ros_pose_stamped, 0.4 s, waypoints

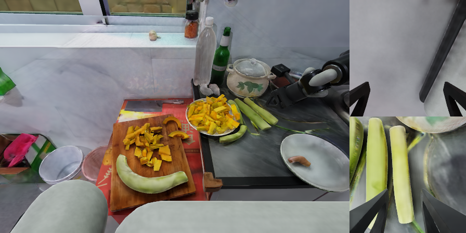R 556 -306 79, 46 21 -86, 42 -91 0, 38. L 61 380 -385, 0 0 -100, 25 -97 0, 89. Base. Camera 64 61 508, 70 0 -71, 0 -100 0
right_pose: {position: {x: 0.5555, y: -0.3060, z: 0.0792}, orientation: {x: -0.942, y: -0.208, z: -0.258, w: 0.055}}
right_gripper: {position: 0.0378}
left_pose: {position: {x: 0.0613, y: 0.3799, z: -0.3852}, orientation: {x: -0.992, y: -0.129, z: 0.000, w: 0.001}}
left_gripper: {position: 0.0890}
base: {forward: 0.0000, left: 0.0000, turn_left: 0.000}

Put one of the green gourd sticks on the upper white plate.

right_pose: {position: {x: 0.5558, y: -0.3049, z: 0.0661}, orientation: {x: -0.942, y: -0.207, z: -0.258, w: 0.055}}
right_gripper: {position: 0.0387}
left_pose: {position: {x: 0.0612, y: 0.3796, z: -0.3852}, orientation: {x: -0.992, y: -0.128, z: 0.000, w: 0.002}}
